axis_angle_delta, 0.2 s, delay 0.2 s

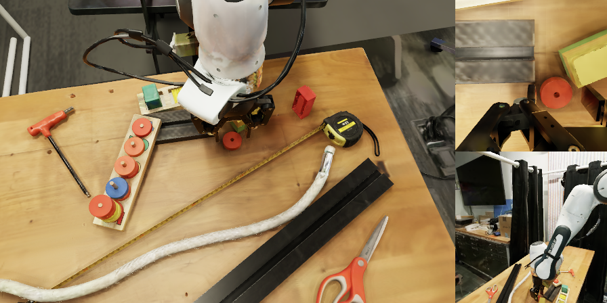R 536 102 25, -2 1 -100, -15 99 1, 50. Camera 869 92 601, -46 0 -89, 0 100 0

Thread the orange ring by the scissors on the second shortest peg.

position: 1.0 0.1 -1.0; rotation: -0.29 -0.48 -0.83 1.8; gripper: 5.0
